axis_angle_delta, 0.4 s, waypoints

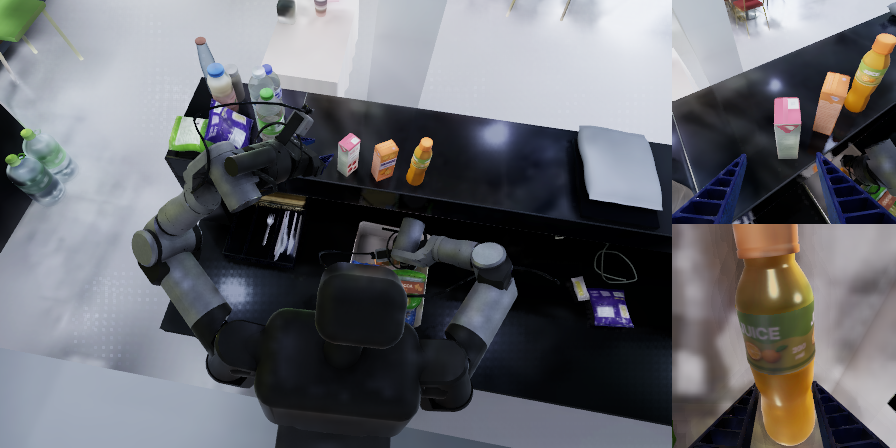R 441 -210 39, 23 -10 -97, 96 18 21, 46. L 460 88 582, 70 -54 -47, -61 -79 -1, 60. Camera -132 10 1352, 46 3 -89, 10 -100 2

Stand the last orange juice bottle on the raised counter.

right position: 1.3 0.3 11.8; rotation: 0.58 -0.82 -0.06 17.7; gripper: 3.0
left position: 0.0 0.0 0.0; rotation: -0.49 -0.86 0.13 0.1; gripper: 6.0
